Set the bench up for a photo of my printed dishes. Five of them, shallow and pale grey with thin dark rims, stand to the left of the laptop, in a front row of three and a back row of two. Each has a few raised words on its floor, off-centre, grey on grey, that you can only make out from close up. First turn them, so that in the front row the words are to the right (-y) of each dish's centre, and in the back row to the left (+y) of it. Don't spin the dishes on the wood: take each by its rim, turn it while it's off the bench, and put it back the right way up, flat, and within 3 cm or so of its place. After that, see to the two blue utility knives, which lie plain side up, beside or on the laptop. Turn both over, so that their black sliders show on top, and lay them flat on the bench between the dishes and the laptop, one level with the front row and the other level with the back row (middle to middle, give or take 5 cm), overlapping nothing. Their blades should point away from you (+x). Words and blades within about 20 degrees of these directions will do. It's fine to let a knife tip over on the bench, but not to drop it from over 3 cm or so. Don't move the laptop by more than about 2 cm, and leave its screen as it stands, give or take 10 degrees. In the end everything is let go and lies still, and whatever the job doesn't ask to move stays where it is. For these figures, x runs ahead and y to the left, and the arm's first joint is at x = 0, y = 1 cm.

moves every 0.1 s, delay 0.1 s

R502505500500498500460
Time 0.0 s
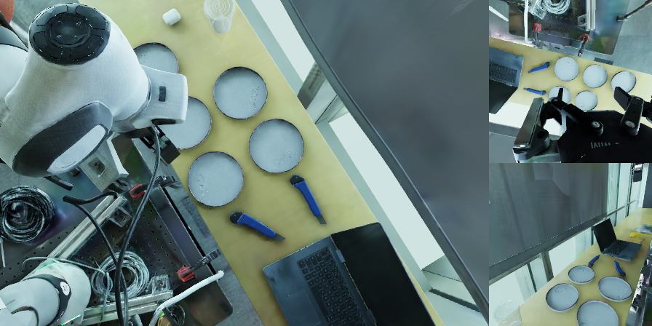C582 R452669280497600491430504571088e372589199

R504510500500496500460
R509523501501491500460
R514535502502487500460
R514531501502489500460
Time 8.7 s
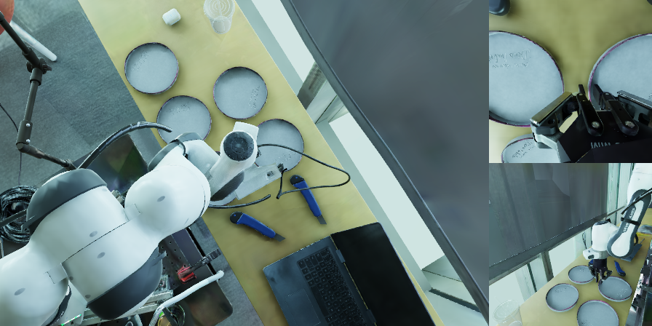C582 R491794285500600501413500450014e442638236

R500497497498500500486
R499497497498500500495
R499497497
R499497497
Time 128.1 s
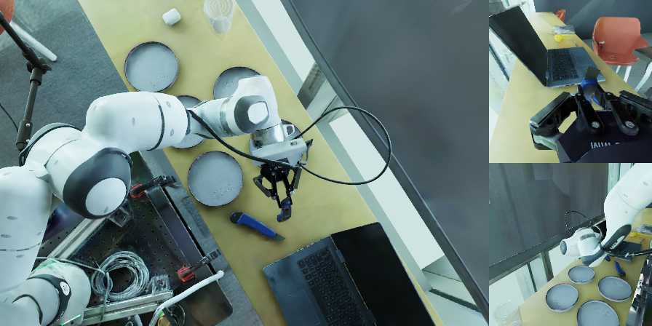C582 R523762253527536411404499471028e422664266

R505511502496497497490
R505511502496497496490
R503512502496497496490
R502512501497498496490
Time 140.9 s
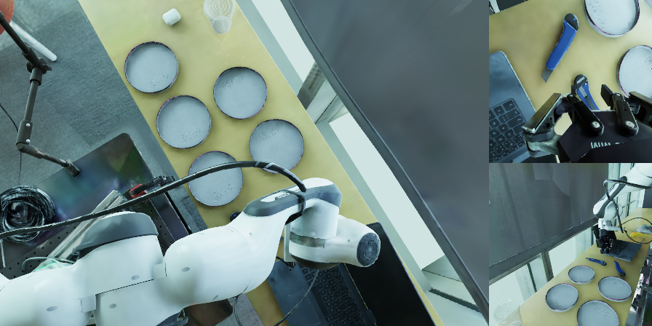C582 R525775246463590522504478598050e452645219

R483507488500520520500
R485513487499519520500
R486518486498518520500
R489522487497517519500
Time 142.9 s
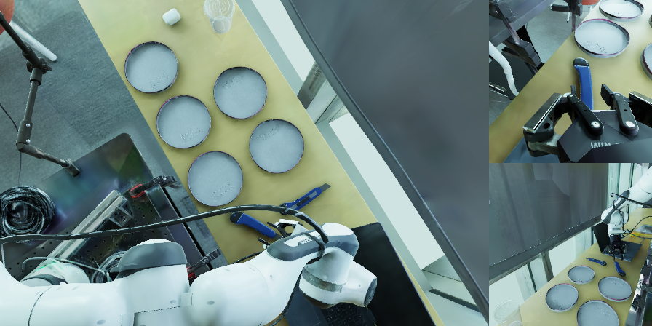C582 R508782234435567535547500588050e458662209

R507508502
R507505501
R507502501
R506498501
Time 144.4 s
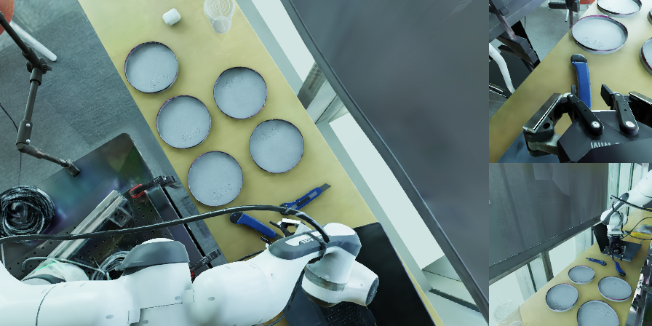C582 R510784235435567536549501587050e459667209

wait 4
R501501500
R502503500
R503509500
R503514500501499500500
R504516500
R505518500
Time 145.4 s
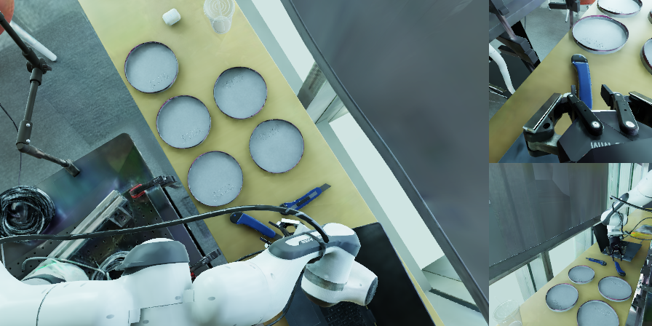C582 R509785235434566536549501587050e459667209

R506518500
R506517500
R507516500
R507514500
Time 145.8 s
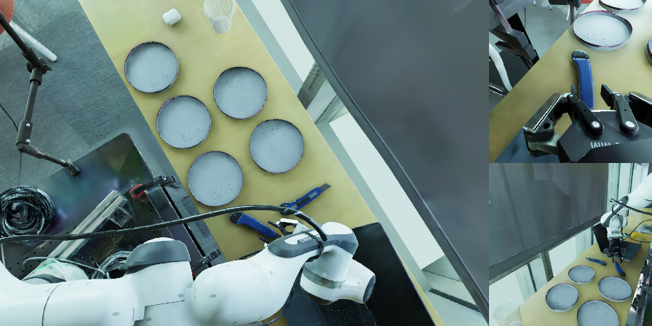C582 R509789235434566535548501588050e459671209

R506513500
R506512499
R506509499
R506507499
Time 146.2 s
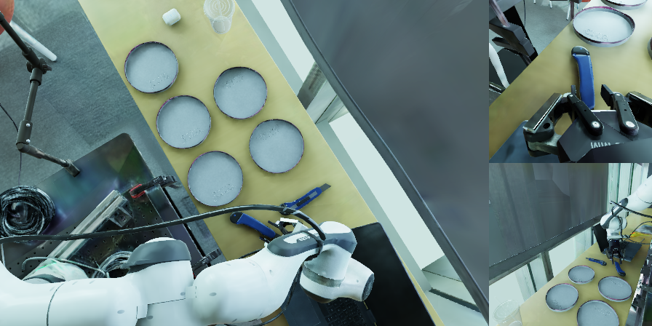C582 R510791235434567535548501588050e459673209

R505505499
R505504499
R505503500
R505501501
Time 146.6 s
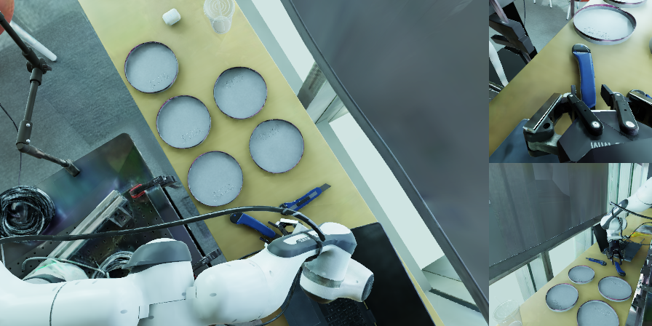C582 R510793234434566535548501588050e459676208

R504500501
R503499501
R501498501
hold
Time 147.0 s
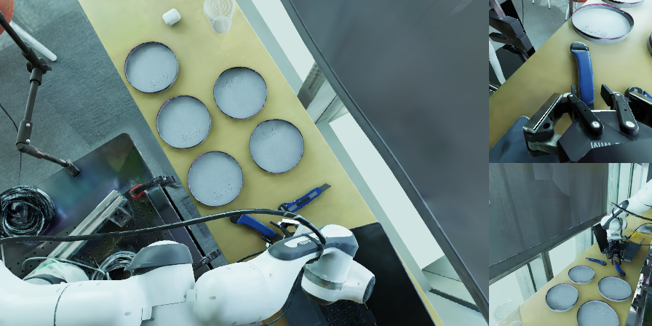C582 R511793235434566537548499588050e459678207

hold
R498500499
R498500499
R498500499
R498500499
R498500499
R498500499
R498500499
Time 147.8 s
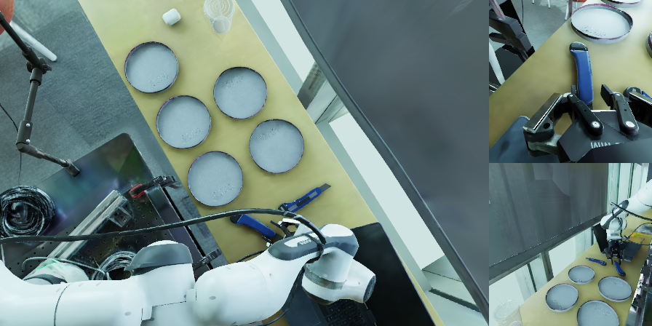C582 R511793235434566536548500588050e459678207

hold
hold
hold
hold
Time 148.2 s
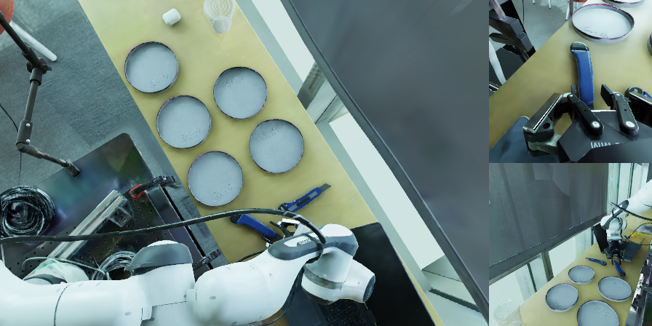C582 R511793235434566536548500588050e459678207

R500499500499499499460
R501499500499499499460
R501498500499499499460
R501498499500500499463
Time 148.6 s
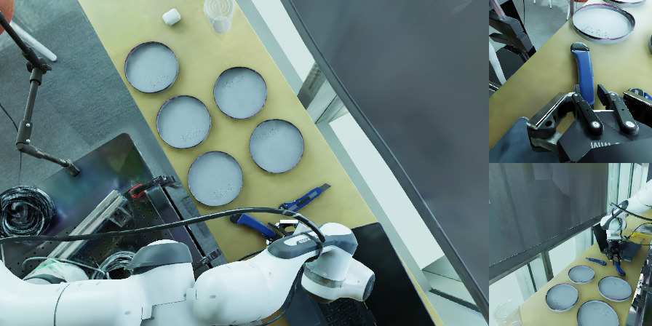C582 R511793235434566535547500588028e459678207

R501499499500500499472
R501500498500500499472
R501500498500500499472
R501501499
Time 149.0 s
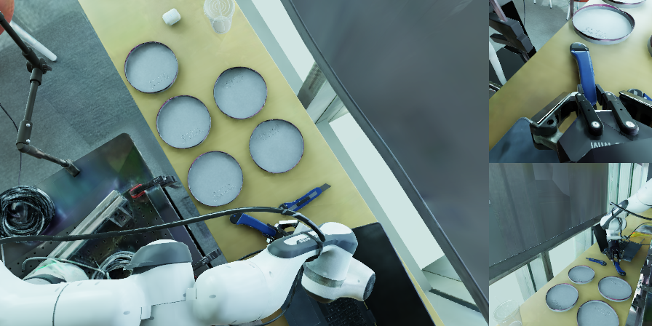C582 R511793235434566535547500588028e459677207

hold
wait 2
R501497500
R501493500
R500484499498500500490
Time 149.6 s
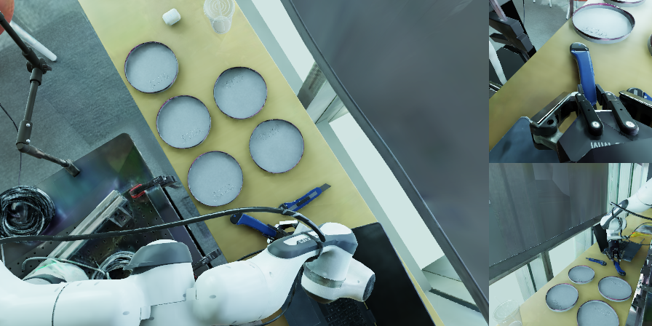C582 R511793235434567535548500588028e459676208

R498476499495501500490
R496471498489502501490
R494468497484504501490
R492469497478506501490
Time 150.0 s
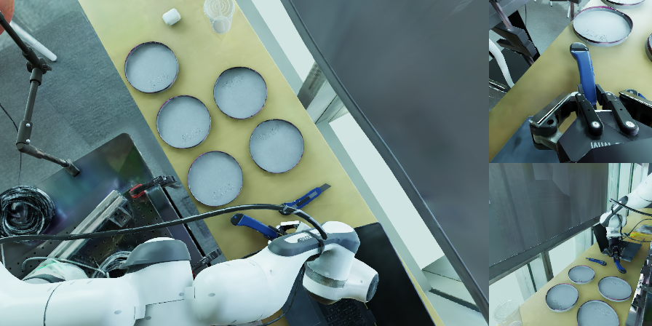C582 R511787234435569532548505588028e459670210

R489472496475508501490
R488476496473509500490
R487478495472509500490
R487480494472509499490
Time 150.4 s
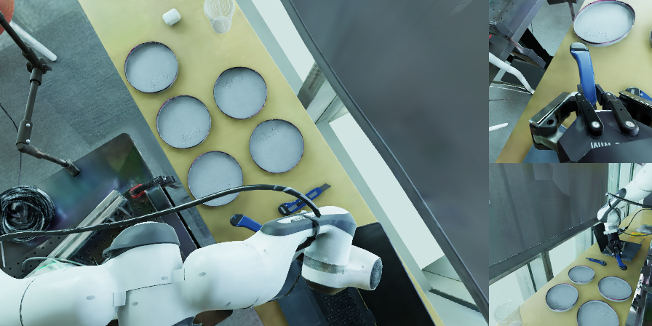C582 R510778232437576516554528579028e455657218

R488482494473510498490
R489483494473510497490
R489484494473510497490
R490485494473510496490
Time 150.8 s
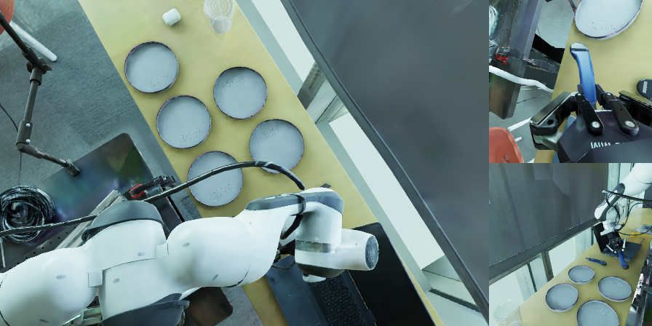C582 R507773230439579500561547564028e451649227

R491486495473510495490
R491488495473510494490
R492489495473510493490
R492490495474510492490
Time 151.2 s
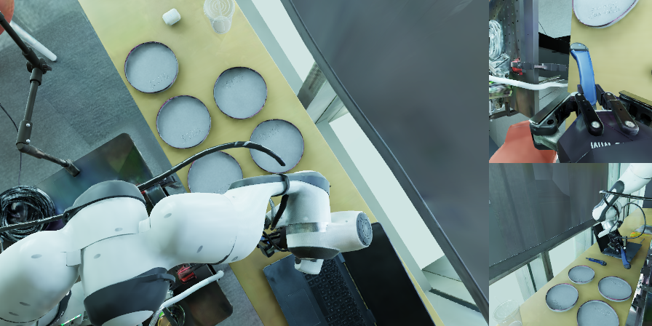C582 R504769227443580483569558543028e446644235

R493491496474510492490
R493492496474509491490
R494493496474509491490
R495495496475509490490e486501520
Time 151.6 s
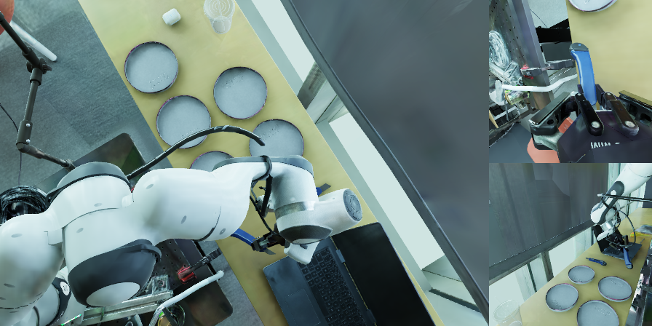C582 R502765225447578467577561521028e440643242

R495496496475509489490e486504520
R496498495475508488490
R496499495475508488490
R497501495474507487490
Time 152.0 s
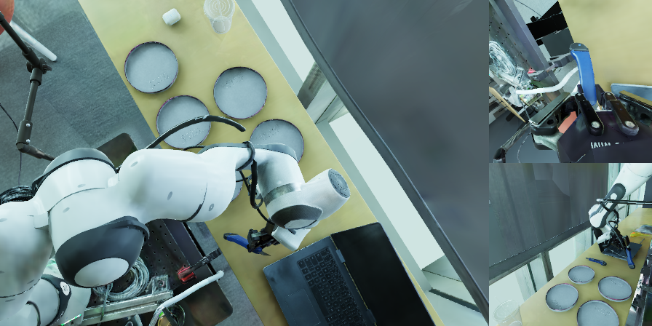C582 R499763223451573453584555499028e435643248

R498504495474506487490
R499506495474506486490
R499507494473506486490
R499507494473505486490
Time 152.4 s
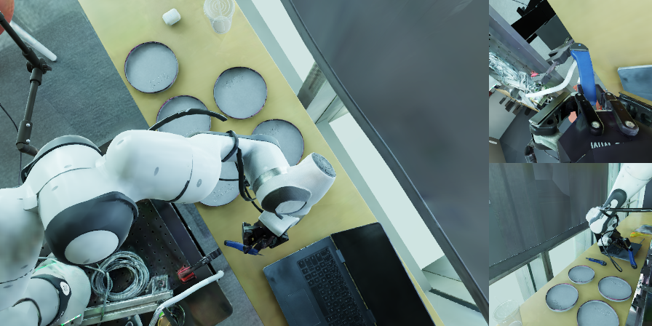C582 R497762222456568441589543483028e431645254

R499507494473505486490
R498507495474504486490
R498507495474504486490
R500506498480503489490
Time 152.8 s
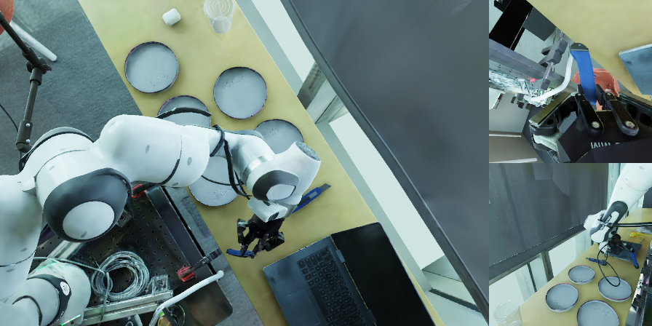C582 R495763219462557427593521468028e426651261

R501506499482502490490
R502506499482502490490
R503505500484502491490
R504506502487501493490
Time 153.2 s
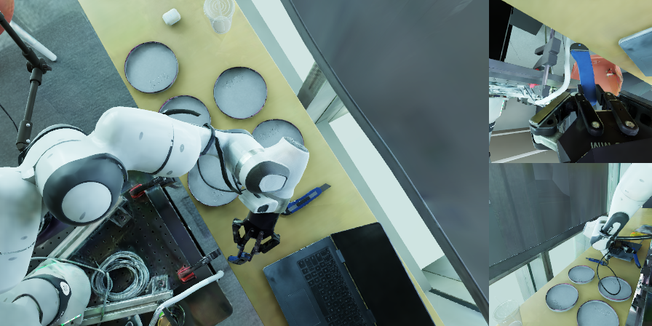C582 R494764217465550421593508464028e423656264

R505505504490500496490
R505504505493500498490
R505503505495500500490
R505503506496500500490
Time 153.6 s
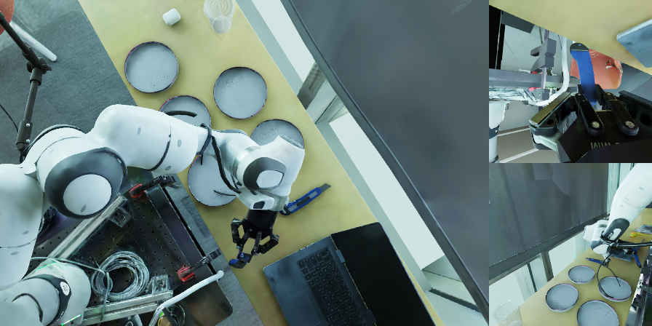C582 R494765217467546418593501463028e422660266

R505503506497500500490
R505505506
R506505506
R505503505
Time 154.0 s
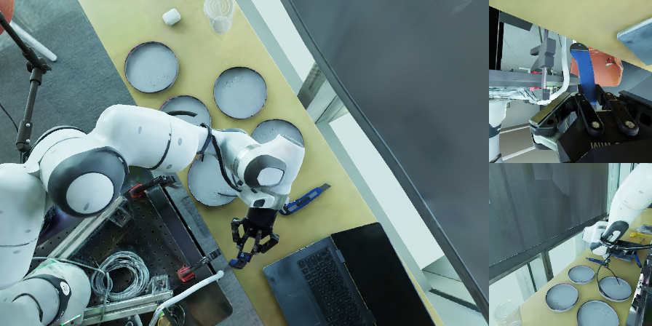C582 R494765217467544416593500463028e422662266

R504502504
R502500502
hold
hold
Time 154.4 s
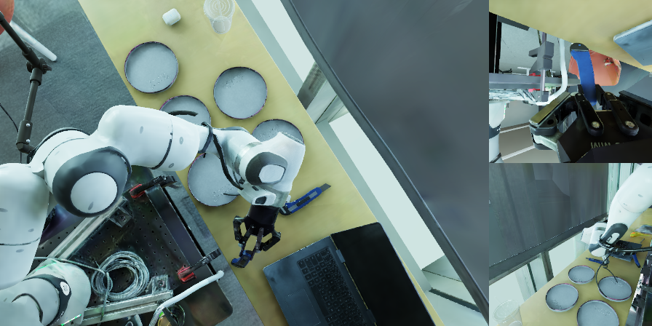C582 R495766218468543416593499464028e422664266

R498500501
R497500501
R497500502
R497500502
R497500502
R497500502
R498500502
R498499501
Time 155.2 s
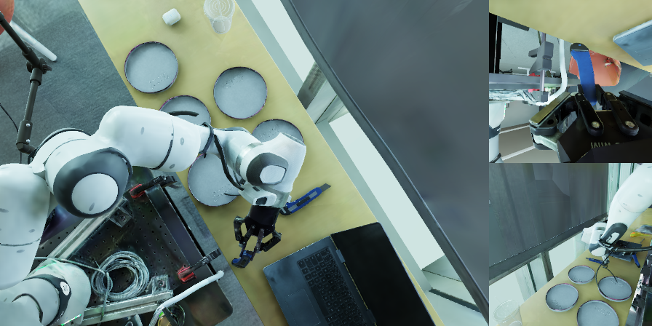C582 R495766218467544416593500463028e423664266

R498499501
hold
R498499499
R498500498
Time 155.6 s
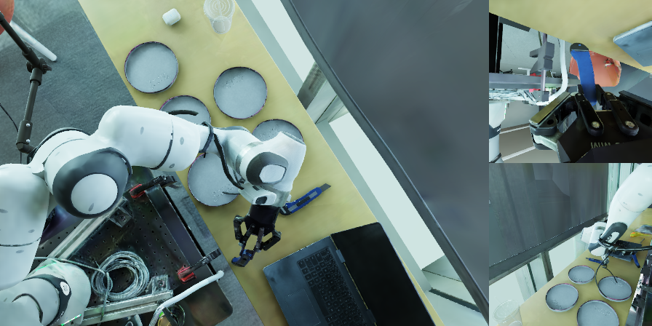C582 R495766218467544416593500463028e423663266

R499500498
hold
hold
hold
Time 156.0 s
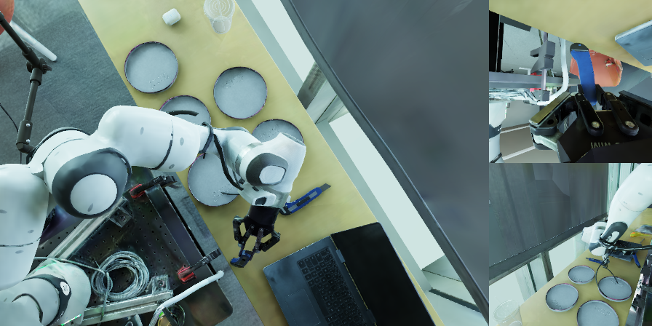C582 R494765218467544417593500463028e423663266

hold
R502501502
R503502504
R504505508
R507508513
R509512518
R511514520
R513517520
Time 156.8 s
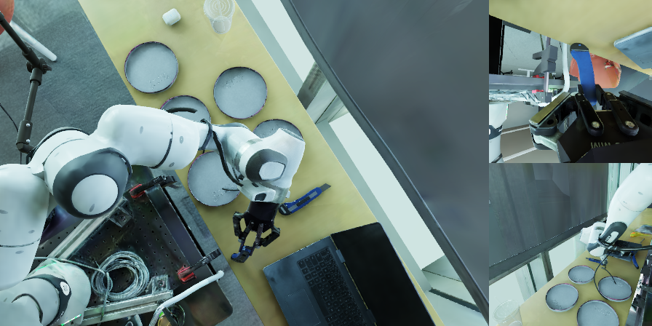C582 R495767222467545417593501464028e423663265

R514519519
R515522518
R515524519
R516527518501502498490
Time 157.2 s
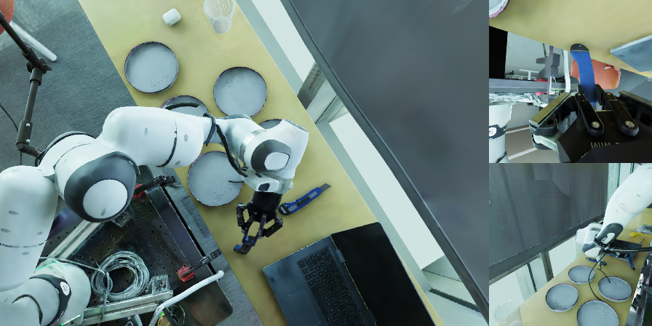C582 R497768228467545417593501463028e426667264

R517530518504504497490
R518532515510508494490
R520534512515511492490e523507480
R521535508519514490490e524499479
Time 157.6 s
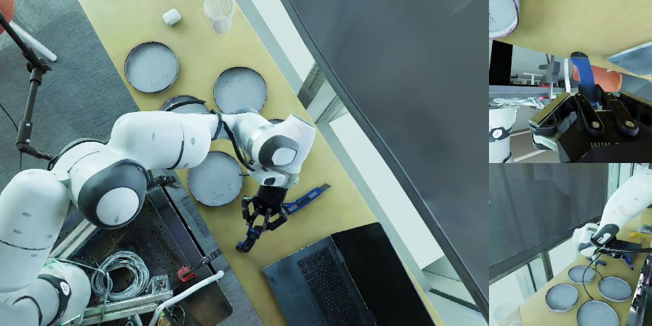C582 R501771233464551422591500458028e430670260

R522537506521516488490
R521536504521518487490
R520535502520519487490
R518535499519520486490
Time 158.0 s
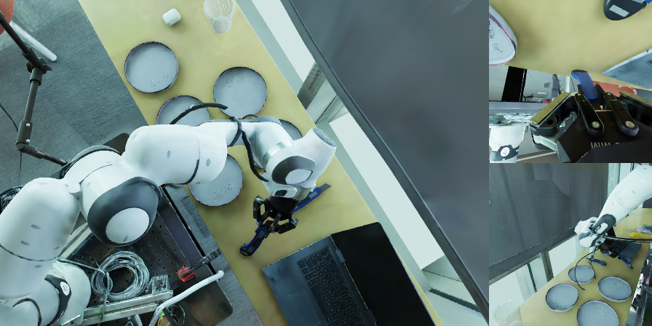C582 R508777233459568439583499444028e436667255

R516535497517521486490
R513533495515521487490
R510530494512519489490
R507527495510517491490
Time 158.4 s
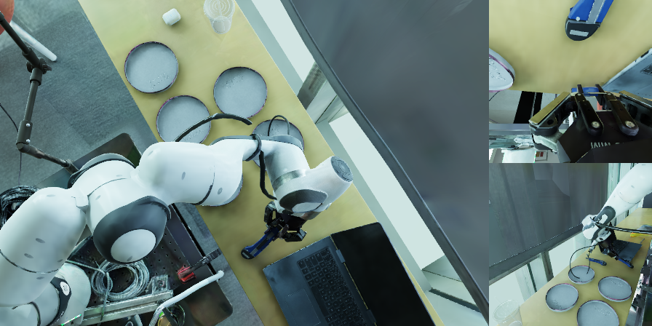C582 R513782231459580457571498430028e440664250

R502522498507512494490
R501520499505509495490
R500520501504508496490
R501520500504508496490
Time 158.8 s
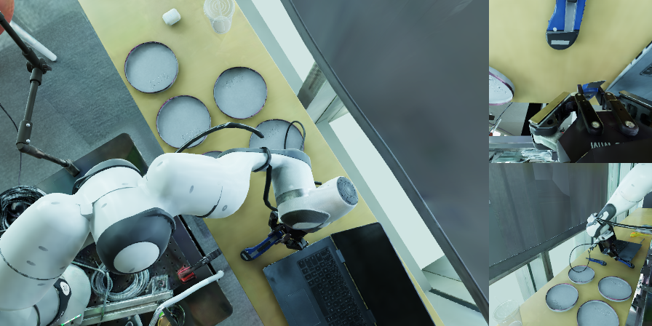C582 R516786229460585466562499422028e443663247

R501520499504508496490
R501519499504506497490
R500519500503505497490
R500519500503505498490e500512501
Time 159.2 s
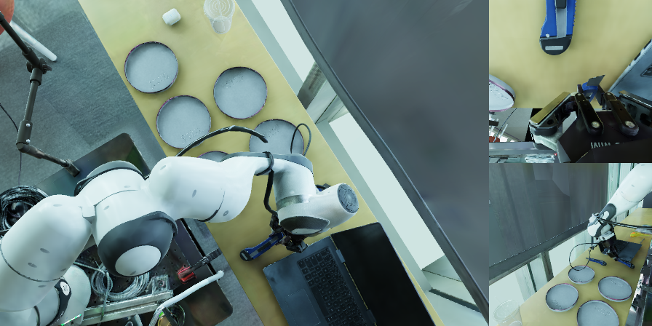C582 R517788229460587471558499418028e443663246

R499518501503504498490
R500516499502502498490
R501515497
R502514496
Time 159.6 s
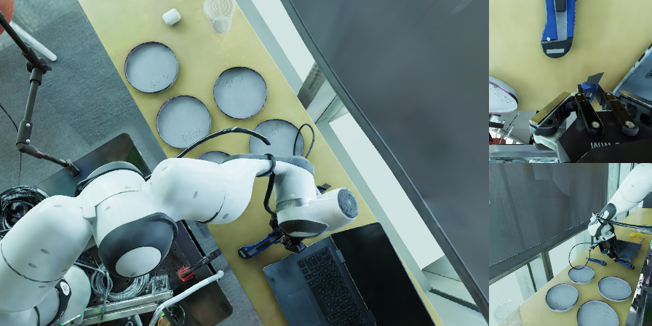C582 R516789230460588474555501416028e443663246

R502514497
R502514497
R502513496
R501511497
